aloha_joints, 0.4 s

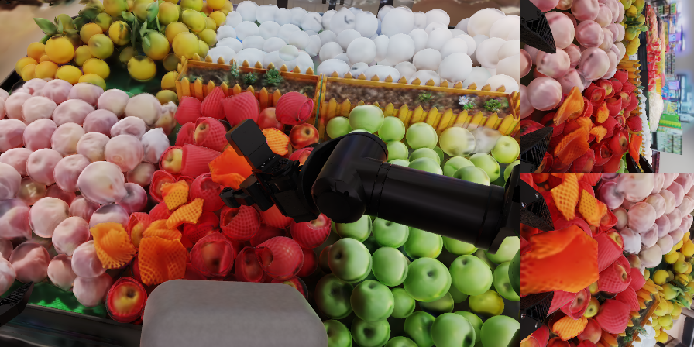R joints 65 -152 -77 -106 -114 33 -29, 531 87 236, 58 49 -65, 76 -61 22, 74. L joints 28 7 78 -144 26 48 -76, 267 440 214, 89 -36 -26, -38 -93 0, 92. Camera -18 -56 918, 63 12 -76, 19 -98 0
[0.485, 0.114, 1.361, -2.511, 0.456, 0.835, -1.333, 1.00, 1.137, -2.646, -1.341, -1.858, -1.981, 0.583, -0.505, 0.80]

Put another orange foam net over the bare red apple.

[0.485, 0.114, 1.361, -2.511, 0.456, 0.835, -1.333, 1.00, 1.237, -2.540, -1.367, -1.846, -2.253, 0.360, -0.865, 0.73]
